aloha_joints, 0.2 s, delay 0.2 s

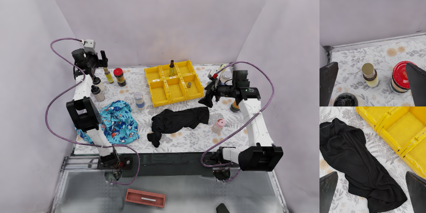R joints -2 69 71 -49 -53 -40, 285 -194 271, 43 78 -44, 87 -49 0, 90. L joints 16 111 97 -2 22 8, 574 408 278, 97 -12 -23, -13 -99 -4, 90. Camera -188 19 949, 51 2 -86, -1 -100 -3
[0.271, 1.929, 1.699, -0.030, 0.389, 0.143, 1.00, -0.041, 1.209, 1.238, -0.855, -0.930, -0.704, 0.99]

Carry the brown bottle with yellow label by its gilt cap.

[0.305, 2.123, 1.776, -0.150, 0.428, 0.211, 1.00, -0.040, 1.201, 1.250, -0.895, -0.961, -0.716, 1.00]
